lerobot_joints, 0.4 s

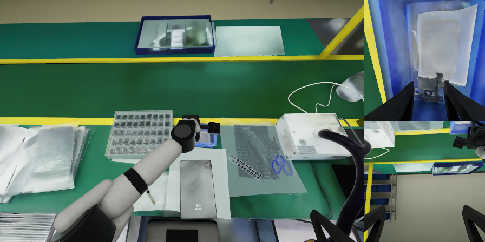R joints 52 71 127 -141 5 -67 -68, 279 -262 380, 79 -3 -61, 5 100 1, 89. L joints -41 -5 -48 -58 -39 37 -62, 572 -52 35, 20 -13 -97, -98 5 -21, 34. Camera 298 -26 652, 47 3 -88, 1 -100 -3
{"right_j1.pos": 51.9, "right_j2.pos": 70.7, "right_j3.pos": 126.8, "right_j4.pos": -141.4, "right_j5.pos": 4.9, "right_j6.pos": -66.6, "right_j7.pos": -68.5, "right_grip.pos": 99, "left_j1.pos": -40.7, "left_j2.pos": -4.6, "left_j3.pos": -48.2, "left_j4.pos": -58.5, "left_j5.pos": -39.2, "left_j6.pos": 36.7, "left_j7.pos": -62.0, "left_grip.pos": 37}

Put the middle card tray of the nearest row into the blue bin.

{"right_j1.pos": 51.9, "right_j2.pos": 70.7, "right_j3.pos": 126.8, "right_j4.pos": -141.4, "right_j5.pos": 4.9, "right_j6.pos": -66.6, "right_j7.pos": -68.5, "right_grip.pos": 99, "left_j1.pos": -42.5, "left_j2.pos": -2.2, "left_j3.pos": -49.6, "left_j4.pos": -63.7, "left_j5.pos": -38.0, "left_j6.pos": 39.6, "left_j7.pos": -64.7, "left_grip.pos": 36}
